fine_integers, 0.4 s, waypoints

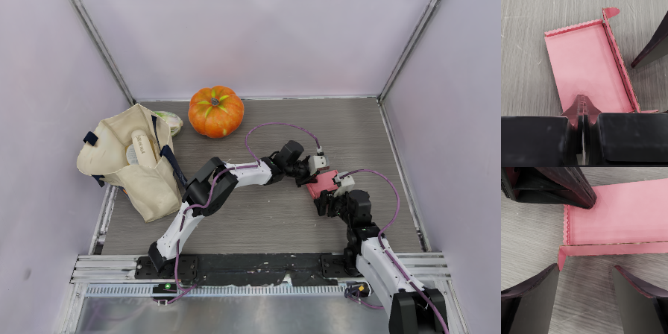R 228 -241 37, 81 32 -49, 30 -95 -13, 60. L 302 -218 45, 3 -88 -47, -100 -4 0, 0. Camera -168 12 962, 50 1 -87, -1 -100 -2
22828,-24098,3684,-24928,-2835,-14118,5954,30210,-21784,4467,15887,-15324,9576,0

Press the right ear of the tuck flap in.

23052,-23941,4417,-24784,-3092,-14220,6002,30208,-21779,4473,15883,-15323,9581,0
